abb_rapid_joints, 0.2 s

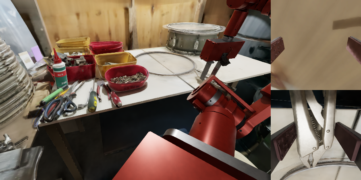R joints 120 63 -115 -97 -34 -94 15, 121 -685 42, 12 -3 -99, 55 83 5, 54. L joints -46 36 -4 -84 60 -132 -42, 312 479 94, -1 -2 -100, 1 100 -2, 94. Torso joints 360. Base. Head -54 34. Camera 82 -46 329, 48 -67 -56, -81 -58 0
T_ROB_R: MoveAbsJ [120.0,63.3,-114.9,-96.6,-34.2,-94.4,14.6], vmax, fine, tool0;
T_ROB_R: g_MoveTo 53.9;
T_ROB_L: MoveAbsJ [-45.9,36.2,-3.9,-83.7,60.2,-131.5,-42.3], vmax, fine, tool0;
T_ROB_L: g_MoveTo 94.0;
Set_torso [360.1];
Set_base [0.0,0.0,0.0];
Set_head [-54.4,34.3];

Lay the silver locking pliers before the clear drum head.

T_ROB_R: MoveAbsJ [120.1,63.1,-115.0,-96.5,-34.3,-94.6,14.5], vmax, fine, tool0;
T_ROB_R: g_MoveTo 13.3;
Set_head [-54.3,34.3];
